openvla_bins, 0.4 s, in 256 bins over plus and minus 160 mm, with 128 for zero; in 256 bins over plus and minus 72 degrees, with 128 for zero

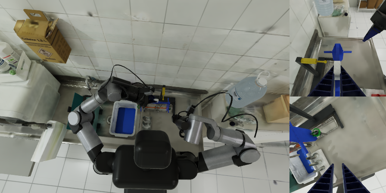R 207 157 912, 0 1 100, 82 57 0, 19. L 69 24 885, 84 23 49, -5 93 -35, 12. Camera 1326, 1 -37 -93

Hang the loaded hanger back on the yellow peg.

128 128 128 128 128 128 45 167 136 173 127 130 133 0
